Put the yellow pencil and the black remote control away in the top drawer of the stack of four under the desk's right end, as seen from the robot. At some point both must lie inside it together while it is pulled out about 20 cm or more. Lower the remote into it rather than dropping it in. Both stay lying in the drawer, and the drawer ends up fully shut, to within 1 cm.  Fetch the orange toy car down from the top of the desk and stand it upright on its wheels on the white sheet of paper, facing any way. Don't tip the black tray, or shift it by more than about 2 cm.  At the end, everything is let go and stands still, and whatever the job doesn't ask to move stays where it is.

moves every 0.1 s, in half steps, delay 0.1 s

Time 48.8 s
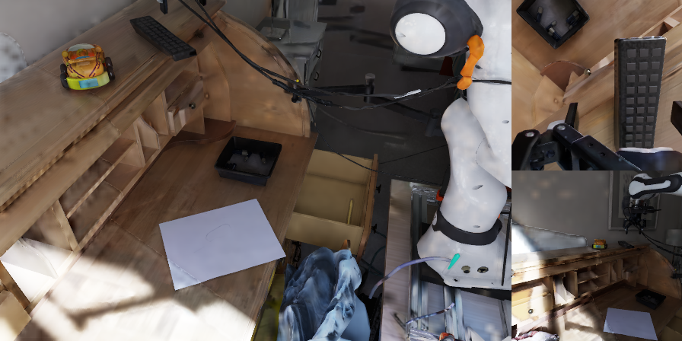C541 R461578468489598517417500444083e570548403

R402540540511490505500
R421528528512492503500
R441518519511494502500
R458508511509494501500
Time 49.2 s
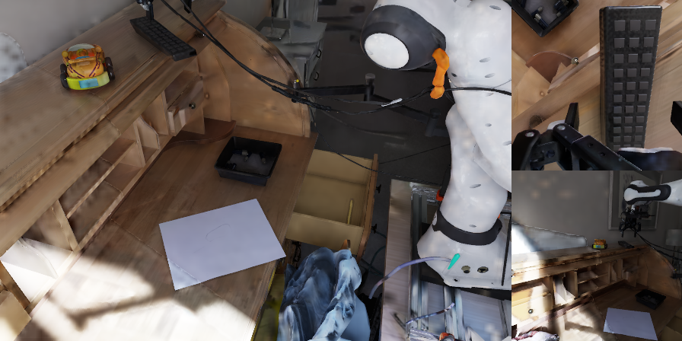C541 R452583472486598517419499442083e563554407

R468502506508494503500
R473502505506494502500
R476506504504494500500
R478508505504496500500
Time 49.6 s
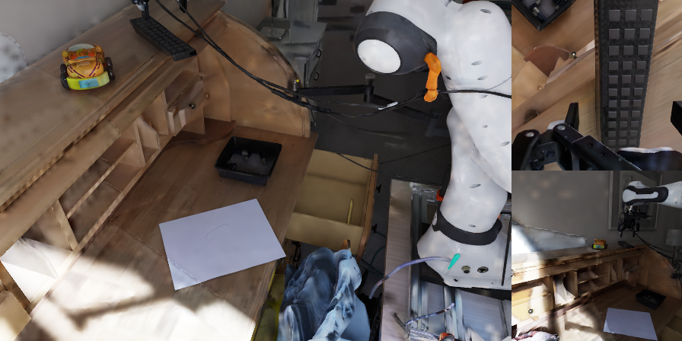C541 R450583472485597519419499441083e561556408

R482510505
R491506504
R494502501
hold
